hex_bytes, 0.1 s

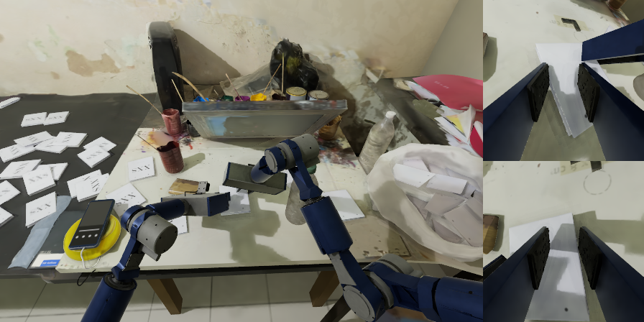R 9 556 483, -18 85 49, 97 23 -3, 30. L -59 556 450, 47 59 66, 88 -38 -29, 30. Base. Camera 605, 0 67 74, 100 0 0

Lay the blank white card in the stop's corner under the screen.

8CD7F18928027FA7E2AC78967A78AD800800800A68800800800
